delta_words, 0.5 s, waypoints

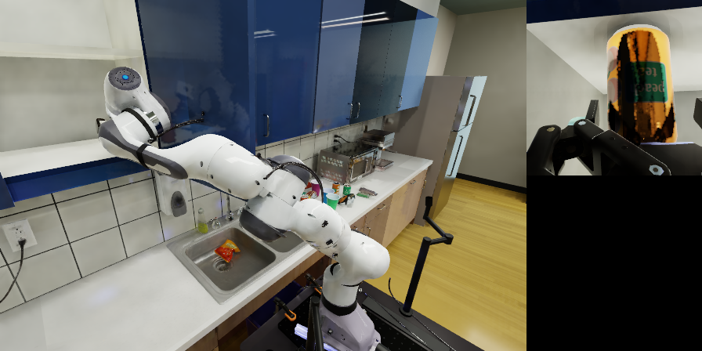R -492 193 870, -49 53 69, -82 0 -58, 88. Camera 907, 0 38 93, 100 0 0

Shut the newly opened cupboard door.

R right 122 up 30 near 142 tipaway 1 ccw 4 tipleft 1 close 1
